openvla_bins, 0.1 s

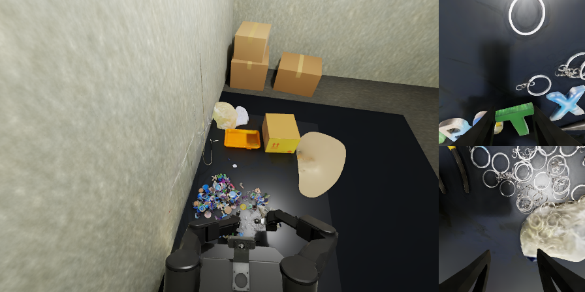R 339 543 1310, 8 63 77, 6 -78 62, 53. L 96 593 1368, -3 67 74, 92 30 -24, 40. Camera 1472, 0 -62 -79

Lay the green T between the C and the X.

128 128 128 128 128 128 136 128 130 130 128 128 128 87
